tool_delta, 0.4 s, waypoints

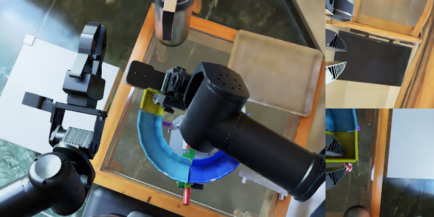R -7 868 210, -31 93 19, 26 -10 96, 19. L -137 692 299, 18 -12 98, -22 -97 -8, 18. Camera 1086, 0 98 19, 100 0 0

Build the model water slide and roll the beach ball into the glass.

R489511444499498500521 L500500500500500500501
